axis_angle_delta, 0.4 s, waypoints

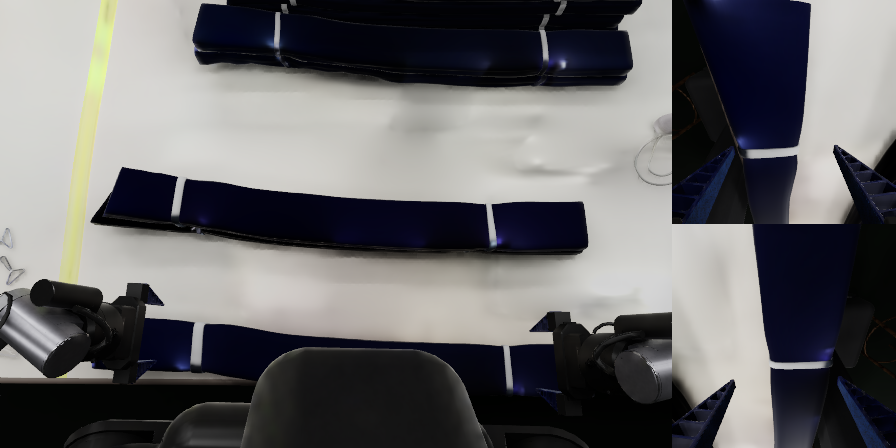R 119 -381 107, 0 14 -99, -100 -1 0, 103. L 163 333 109, 0 -13 -99, 100 -4 1, 102. Camera 159 -9 1003, 24 0 -97, 1 -100 0

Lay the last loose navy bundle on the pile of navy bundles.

right position: -2.3 0.1 -2.3; rotation: 0.49 0.87 -0.06 0.3; gripper: 10.3
left position: -2.2 -0.1 -2.2; rotation: -0.94 0.18 0.30 0.3; gripper: 10.3
